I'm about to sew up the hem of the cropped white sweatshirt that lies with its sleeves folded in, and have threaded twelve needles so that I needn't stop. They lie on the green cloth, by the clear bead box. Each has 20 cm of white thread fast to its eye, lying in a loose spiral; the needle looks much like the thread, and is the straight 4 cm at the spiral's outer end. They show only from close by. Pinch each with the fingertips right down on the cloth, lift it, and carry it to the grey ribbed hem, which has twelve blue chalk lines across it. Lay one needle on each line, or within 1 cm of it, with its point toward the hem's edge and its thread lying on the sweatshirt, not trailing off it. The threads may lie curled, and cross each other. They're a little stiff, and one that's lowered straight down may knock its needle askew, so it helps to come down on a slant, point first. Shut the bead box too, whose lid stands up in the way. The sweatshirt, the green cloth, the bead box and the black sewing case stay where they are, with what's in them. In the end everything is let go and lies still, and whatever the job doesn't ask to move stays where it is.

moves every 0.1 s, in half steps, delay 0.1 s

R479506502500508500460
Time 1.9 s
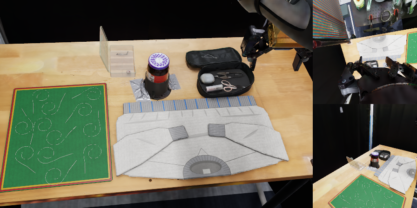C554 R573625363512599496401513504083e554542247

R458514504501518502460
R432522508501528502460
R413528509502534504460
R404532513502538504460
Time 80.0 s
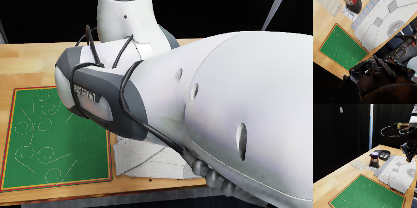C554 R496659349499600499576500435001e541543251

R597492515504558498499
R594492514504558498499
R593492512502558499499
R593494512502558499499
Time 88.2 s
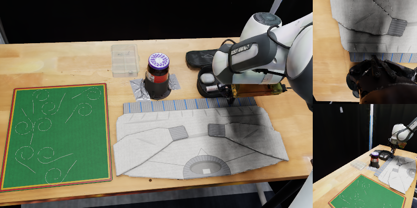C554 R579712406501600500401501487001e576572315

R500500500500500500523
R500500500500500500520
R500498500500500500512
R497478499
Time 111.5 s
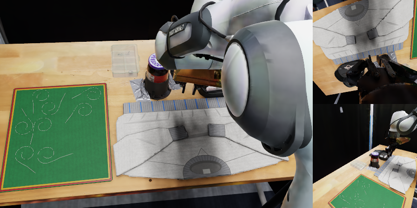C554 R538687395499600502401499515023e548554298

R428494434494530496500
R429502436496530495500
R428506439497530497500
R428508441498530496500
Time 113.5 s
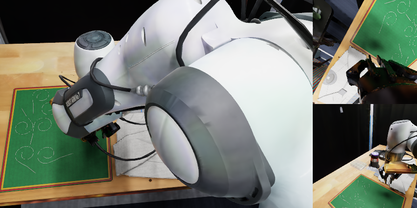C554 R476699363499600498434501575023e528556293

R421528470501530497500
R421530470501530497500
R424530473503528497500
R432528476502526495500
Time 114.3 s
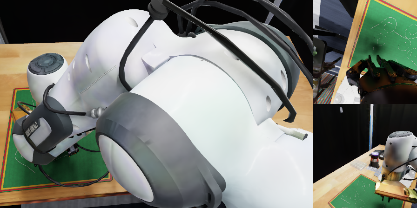C554 R455706353499600498453501588023e517562293

R485522500501510497500
R486518497501510497500
R488516498501508497500
R488516498501506497500
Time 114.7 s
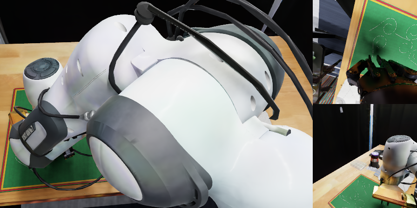C554 R453709352499600498456501590023e515564295

R491518499501506497500
R491516499501506497500
R494512500501506497500
R496508500
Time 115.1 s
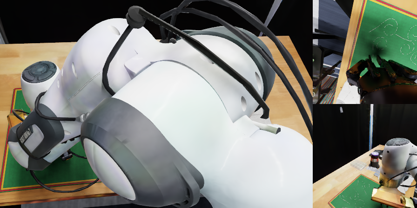C554 R451711352500600498457502590023e513565295

R498504501
hold
hold
hold
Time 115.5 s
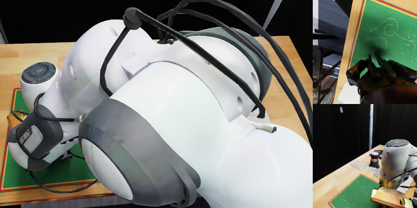C554 R451712352500600498458502591023e513566295

hold
hold
hold
hold
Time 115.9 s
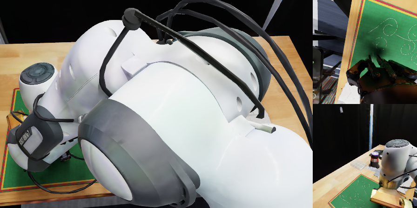C554 R451712352500600499459501591023e513566295

hold
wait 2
R499504503
R495510504
R497516503
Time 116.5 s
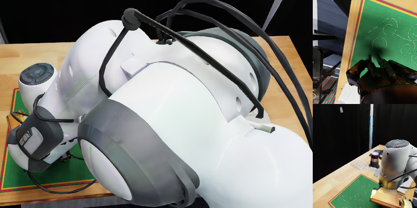C554 R451712352501600499459501591023e512566295

R497520503
R499518503
R497518503
R498524501
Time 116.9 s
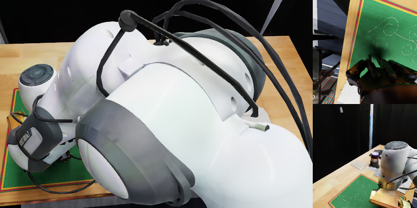C554 R451714352501600499459502591023e512567296

R498524501
R498524501
R500524500
R500524500501500502477
R500524500501500502477
R501524497500500500480
R502526495500500500489
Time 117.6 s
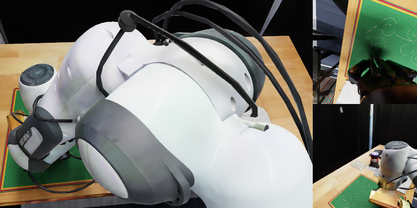C554 R450714353500600499460501591006e512567296

R504524494
R505524496
R505522496
R505522496
R505522496
R505522496
R505522496
R505524496
R505524496
R505522496
R505522496
R505522496
R505522496
R505522496
R505522496
R505522496
R504506494
R506488493
R506452493500496500499
R508416493500492500499
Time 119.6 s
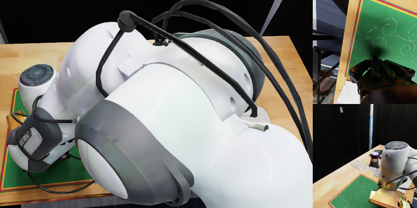C554 R450714353500600499459501591001e512567296

R515372494499486498499
R526338489497480499499
R549322489497476499499
R550364486497482499499
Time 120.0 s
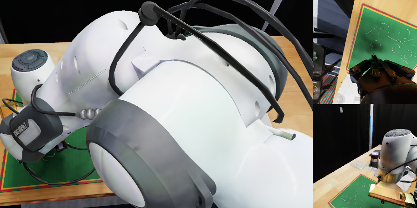C554 R449700355500600500455500589001e516561292

R569372483497480499499
R584382483497478499499
R597376484497476499499
R600376485497476499499
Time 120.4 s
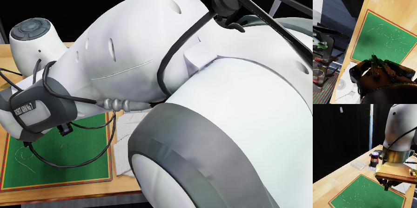C554 R455683356500600500448500585001e526553285

R596378482497478499499
R585394481497480499499
R573410479498482501499
R560432478498484501499
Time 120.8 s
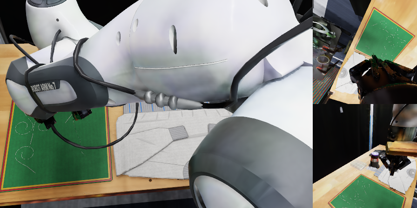C554 R466667357501600501441500581001e536547277

R551446477497486499499
R538464478496488500499
R528476480496490500499
R523484482497492499499
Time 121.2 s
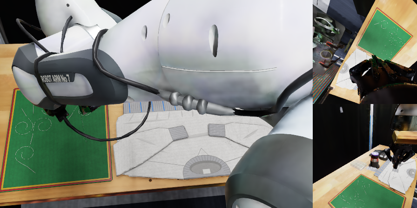C554 R471661356501600501438500578001e541545273

R521488483498494501499
R521488483498494501499
R519486484
R516486485
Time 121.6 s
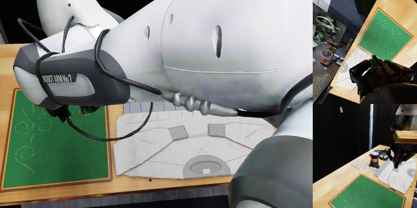C554 R472661356501600500437500577001e541545272

R510488487
R504492490
R500498494
R497502497
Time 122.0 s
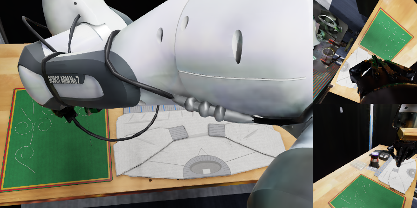C554 R474659354501600500435500576001e543544270

R496504500
R494504500
R494502502
R494502502
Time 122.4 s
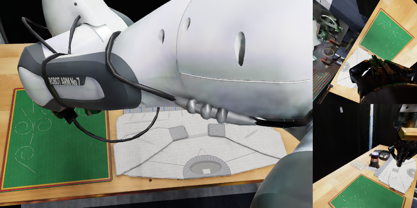C554 R474659354501600500435500576001e544544270

R495502504
R495502504
R497502503
R497502503
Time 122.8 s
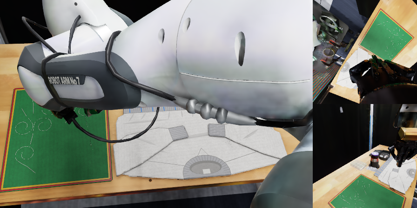C554 R474659354500600500435500576001e544544270

R497502503
R497502503
R495500504
R495500504
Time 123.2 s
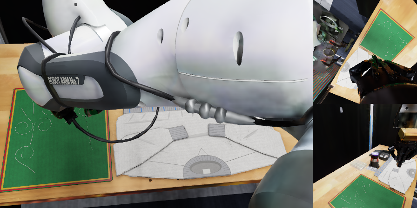C554 R474659354501600499435501576001e543544270

R497498503
hold
hold
hold
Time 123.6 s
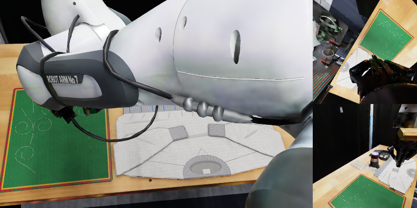C554 R473659354500600500435501576001e543544270

hold
R522500502500496500499
R545500503500490500499
R571500506500484500499
R591500502500480500499
R605496498500478500499
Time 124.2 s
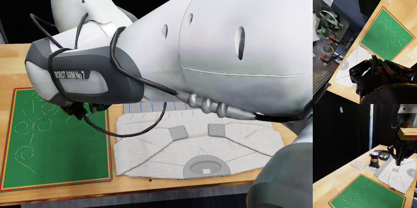C554 R478660356501600499431501573001e544544270

R607494493501476502499
R608492490501476502499
R608492489503474501499
R608492489503474501499
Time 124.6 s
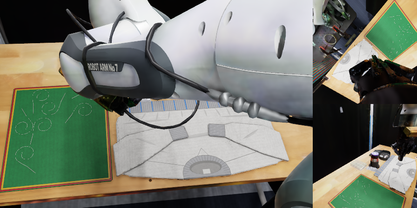C554 R493660359501600498423502564001e549543267

R606494489504474500499
R607494491504474500499
R607496493504474500499
R608496495504474500499
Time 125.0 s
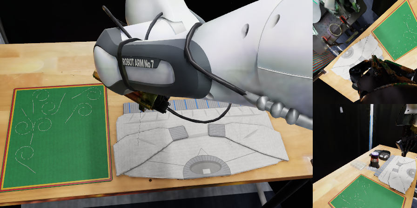C554 R507659359500600497416502554001e554542263

R608496495506474498499
R606496496506474498499
R605498494506472498499
R604498495504472498499
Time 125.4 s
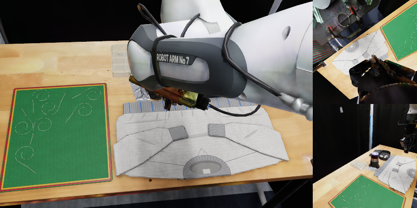C554 R522659361500600498410501543001e557542260

R604498495504472498499
R602498495504472498499
R602500495504472498499
R598508501504472498499
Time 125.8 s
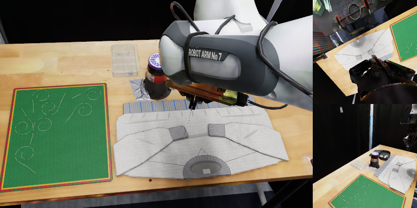C554 R537659362500600498405501531001e560542258

R595516506504470498499
R584532520504468498499
R572548533506468498499
R551568546506468498499
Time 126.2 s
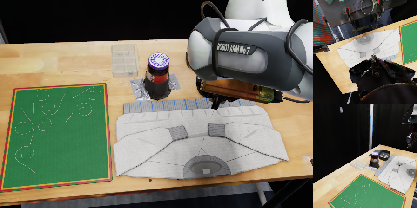C554 R551661364499600498401500517001e562542259

R536580557503470497499
R522584564501472497499
R516584571501474497499
R513584575503478497499
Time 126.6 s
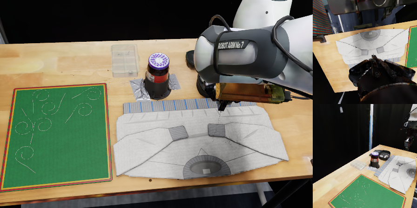C554 R557671370499600499400499502001e558543269

R514584576503482497499
R514584576502486495499
R516582576502488495499
R516582578502490495499
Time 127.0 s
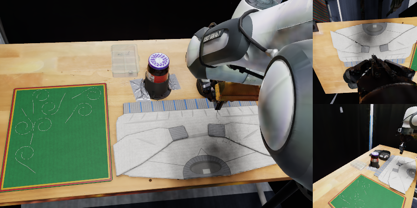C554 R558683379499600499400499494001e551547284

R516582576503490497499
R515580578503492497499
R515580578503492497499
R510574578505494496499
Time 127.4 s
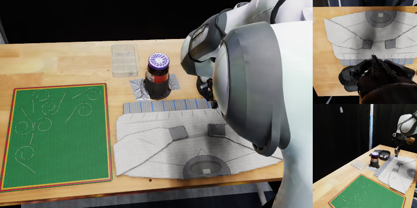C554 R559694388499600498401499490001e546555298

R506566573505496496499
R504554563
R503544555
R502534547
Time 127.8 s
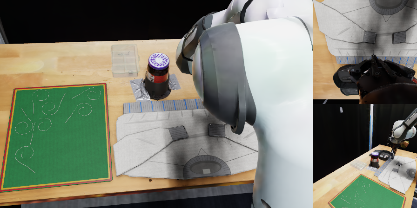C554 R559704396500600498401500488001e543563309

R503526540
R504522535
R504518531
R503516524
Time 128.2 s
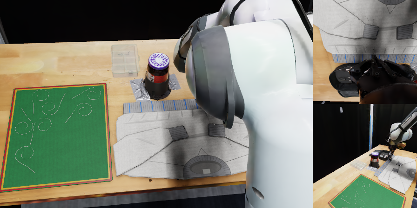C554 R559708401500600498401500488001e542567313

R504516520
R502518516
R504516516
R505510513
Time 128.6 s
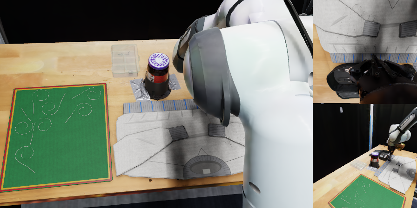C554 R559711402500600498401500488001e542569315

R505504513
R505500511
R505498511
R504498509
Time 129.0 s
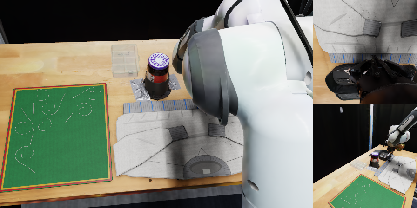C554 R559712403500600498401500488001e542571316

R503498507
hold
hold
hold
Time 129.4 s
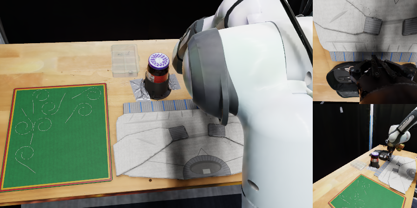C554 R559712404501600500401501487001e542571316

hold
hold
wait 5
R501498497500500500522
R501498497500500500522
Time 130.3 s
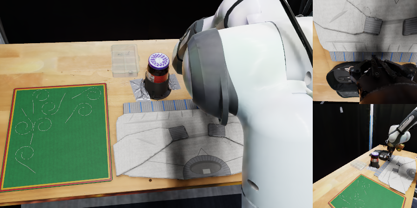C554 R560712404501600500401501487002e542571316

R499498498500500500520
R499496498500500500511
R500478489
R501460480
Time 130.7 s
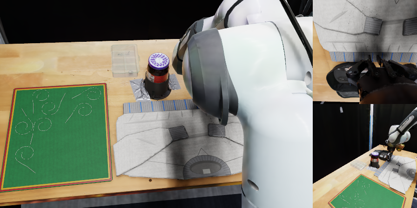C554 R560712404501600500401501487023e542570316

R480434467500486500500
R460414456500472500500
R437406446498460501500
R421406437497452499500
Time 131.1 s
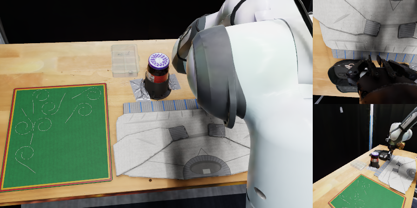C554 R557706402501600502402501480023e543566312

R416412433496450500500
R419418434496452500500
R425430438494452500500
R429438442494452500500
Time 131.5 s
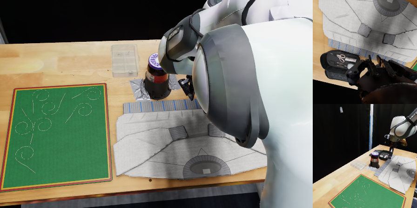C554 R544694396501600503410502456023e542557302

R429450449496450500500
R427460454495448498500
R425472459495446498500
R426482466495446498500
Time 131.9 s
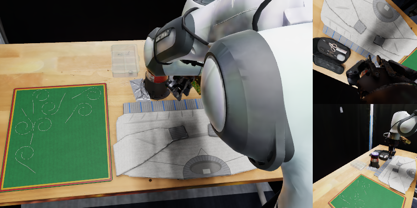C554 R533688391500600502425501434023e542553295

R426492472497448497500
R428500477497448497500
R430508481497446497500
R430512487497446497500
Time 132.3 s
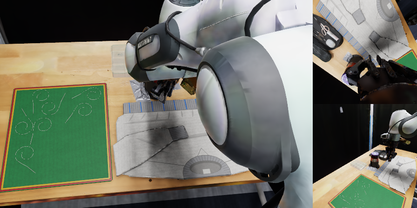C554 R520687388499600502446501416023e541552293

R431518494498446496500
R428522499498448494500
R425524507498448496500
R423526512500446496500
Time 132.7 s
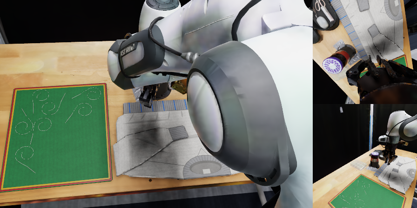C554 R509689385499600501471501404023e538553294

R424528514500446496500
R424528514500446496500
R422528515501446497500
R420528515501448497500
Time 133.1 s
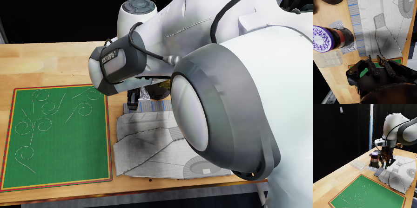C554 R497692384499600501499501400023e535556297

R420528515501448497500
R420530515500448496500
R419530513500446496500
R419532513500446496500
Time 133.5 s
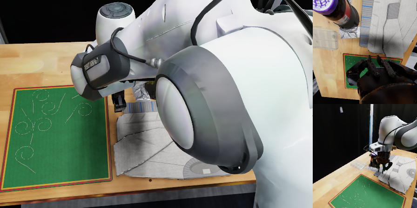C554 R485695384498600501527501404023e531559300

R421532513500446496500
R421532513498446496500
R421532513498448496500
R421532513498448496500
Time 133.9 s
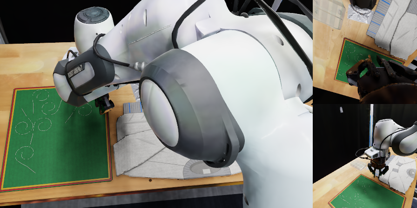C554 R473698384498600501553502415023e527563304

R422534510498448494500
R421534508498446494500
R424534509498448494500
R430532509498452494500
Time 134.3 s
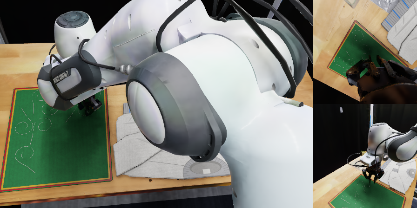C554 R461702384497600501574503433023e524569307

R445528509497462493500
R458530508499472492500
R469532508499478492500
R474532506498482494500
